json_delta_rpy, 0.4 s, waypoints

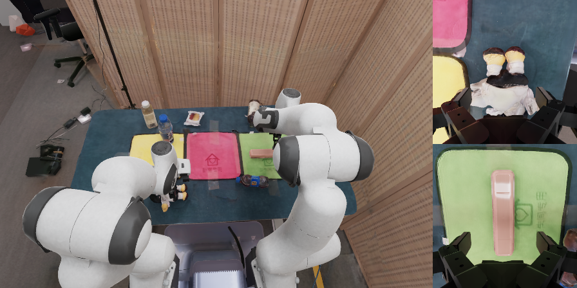R 536 -301 132, 0 0 -100, -100 -2 0, 85. L 313 179 98, 1 0 -100, -99 -11 -1, 85. Camera -133 17 1120, 55 -3 -83, -2 -100 2

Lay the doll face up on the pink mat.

{"right": {"position": {"x": 1.8, "y": -1.0, "z": -1.8}, "rotation": {"roll": -0.1, "pitch": 0.0, "yaw": 0.0}}, "left": {"position": {"x": -2.4, "y": -2.6, "z": -4.3}, "rotation": {"roll": -0.3, "pitch": 0.1, "yaw": 0.4}}}
